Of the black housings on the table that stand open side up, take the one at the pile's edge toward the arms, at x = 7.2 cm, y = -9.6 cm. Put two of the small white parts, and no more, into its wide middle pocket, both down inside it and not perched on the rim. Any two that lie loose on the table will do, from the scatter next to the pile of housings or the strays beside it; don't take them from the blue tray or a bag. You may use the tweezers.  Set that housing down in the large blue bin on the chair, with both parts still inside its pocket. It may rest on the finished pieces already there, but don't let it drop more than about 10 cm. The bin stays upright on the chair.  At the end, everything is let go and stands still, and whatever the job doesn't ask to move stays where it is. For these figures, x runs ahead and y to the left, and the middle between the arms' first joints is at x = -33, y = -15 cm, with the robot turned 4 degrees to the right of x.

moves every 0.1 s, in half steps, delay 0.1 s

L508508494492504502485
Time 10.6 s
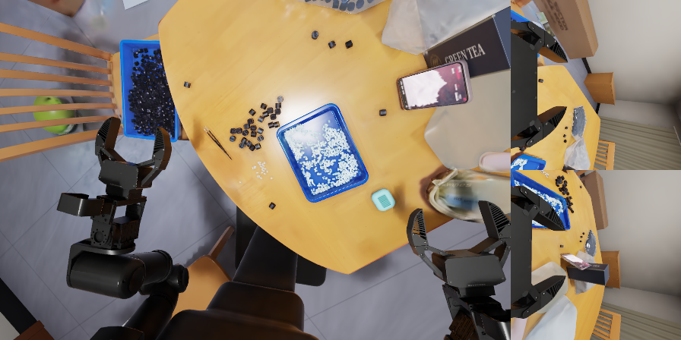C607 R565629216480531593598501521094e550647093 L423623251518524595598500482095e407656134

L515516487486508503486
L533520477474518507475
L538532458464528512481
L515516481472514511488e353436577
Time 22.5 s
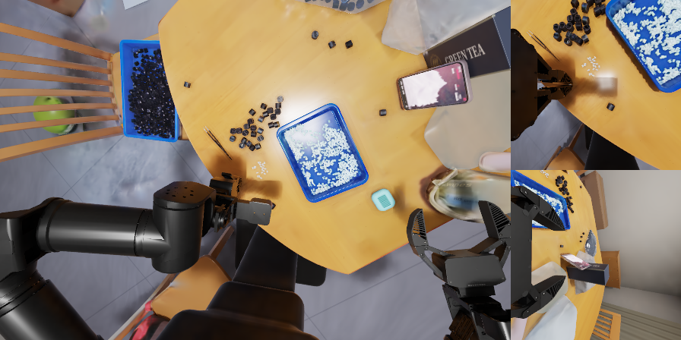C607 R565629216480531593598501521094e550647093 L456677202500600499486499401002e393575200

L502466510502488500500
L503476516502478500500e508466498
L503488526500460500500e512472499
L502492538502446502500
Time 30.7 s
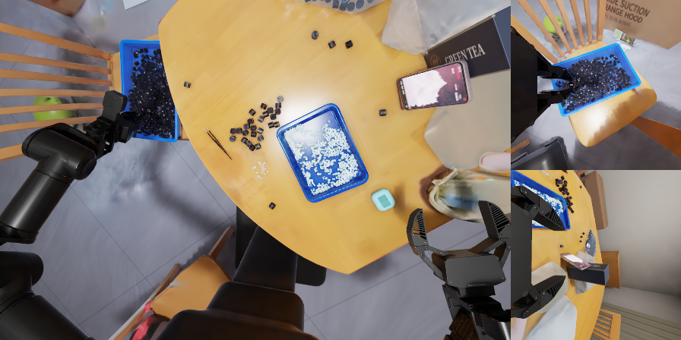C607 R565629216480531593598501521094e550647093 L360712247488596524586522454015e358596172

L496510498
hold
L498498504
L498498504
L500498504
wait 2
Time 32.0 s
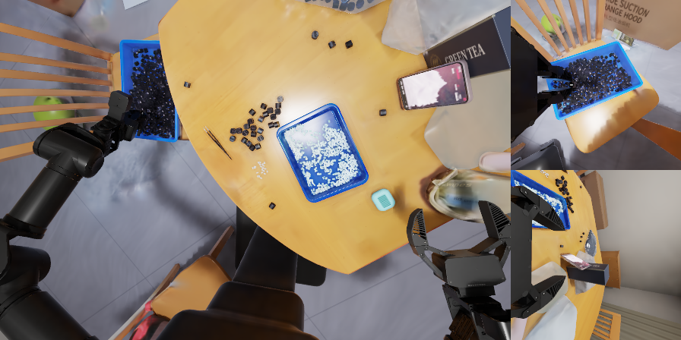C607 R565629216480531593598501521094e550647093 L360719248489596525586522455015e362602175

L496602490494500500500
L495606486494500500500
L494584490
L491566488
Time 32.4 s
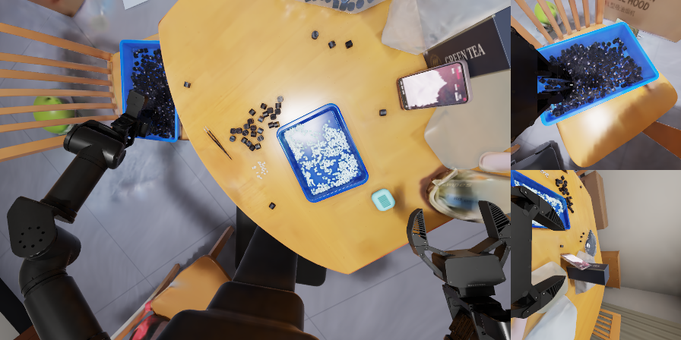C607 R565629216480531593598501521094e550647093 L361739247490597522586519453015e372613180

L490538496
L496522496
L494508498
L498504498
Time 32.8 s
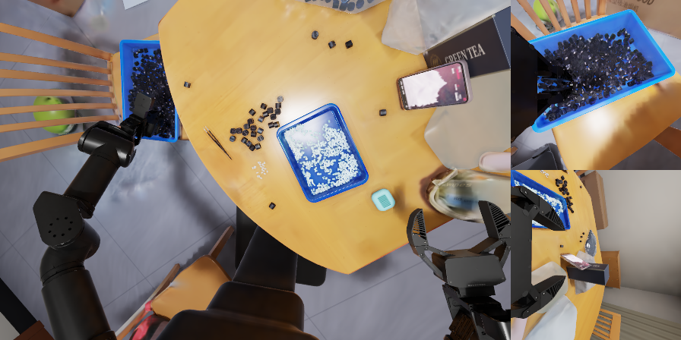C607 R565629216480531593598501521094e550647093 L360744247489597522586520454015e377619181

L498500498
hold
L500500500500500500514
L498498500500500500508
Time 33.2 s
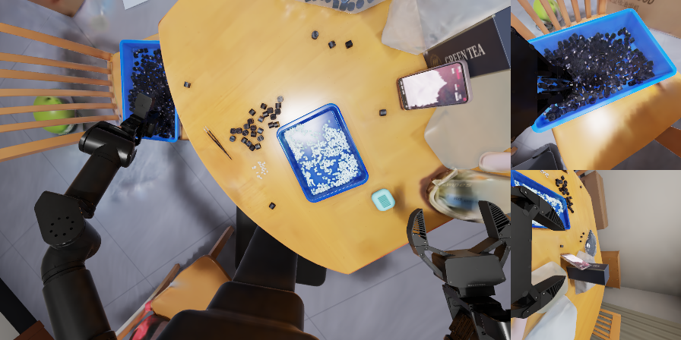C607 R565629216480531593598501521094e550647093 L360744247489597522586520454017e377619181

L498498500500500500505
hold
L498482498500500500507
L500466496500500500507
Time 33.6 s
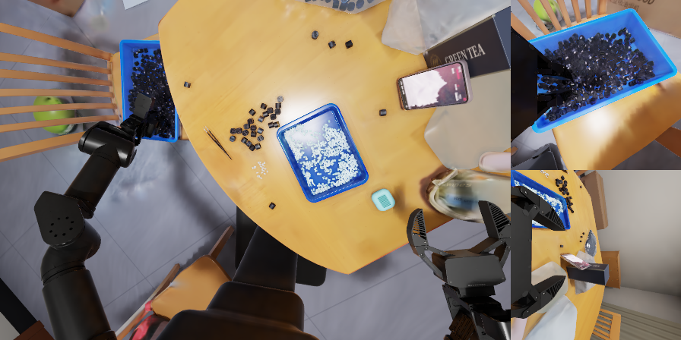C607 R565629216480531593598501521094e550647093 L360744246489597522586520453024e375617179

L501446480500500500506
L506434462
L508442462
L511456471
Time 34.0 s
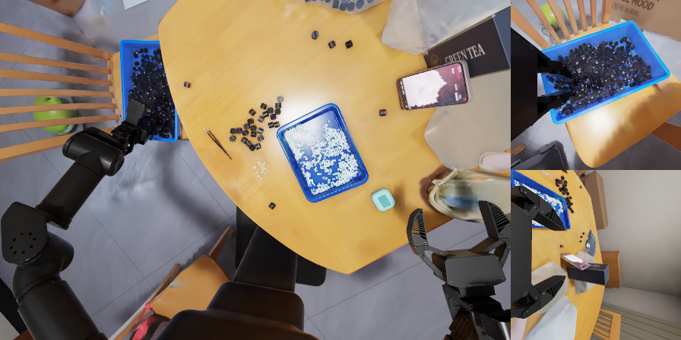C607 R565629216480531593598501521094e550647093 L358732240488597522586521454030e365608175

L511478485
L504492498
L504498502
hold
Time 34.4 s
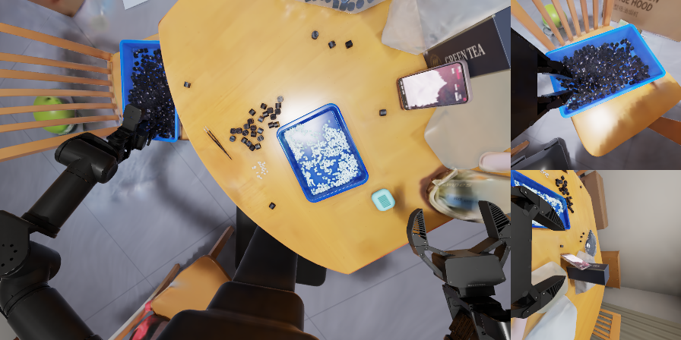C607 R565629216480531593598501521094e550647093 L359730238489597522586520453030e361605172

hold
hold
hold
hold
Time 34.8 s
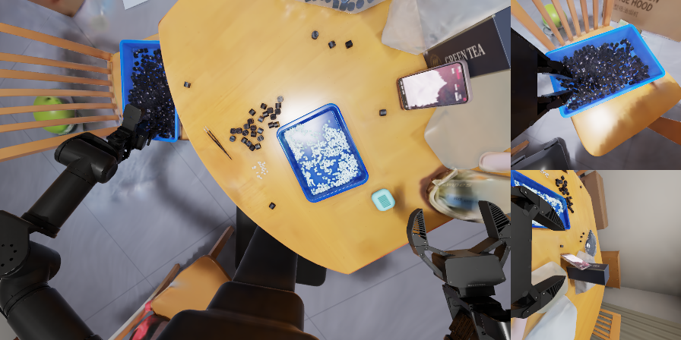C607 R565629216480531593598501521094e550647093 L359729238489597522586520453030e361605172

hold
hold
hold
hold
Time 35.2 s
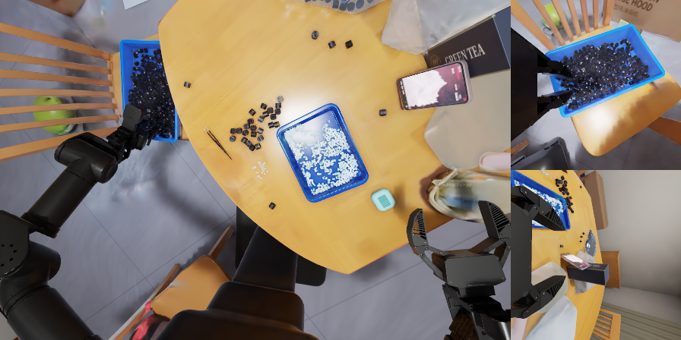C607 R565629216480531593598501521094e550647093 L359729238489597522586520454030e361605172

hold
hold
hold
hold
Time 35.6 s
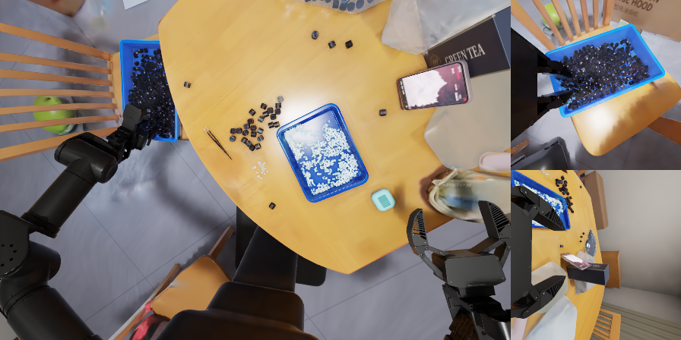C607 R565629216480531593598501521094e550647093 L359729238489597522586520454030e361605172

done
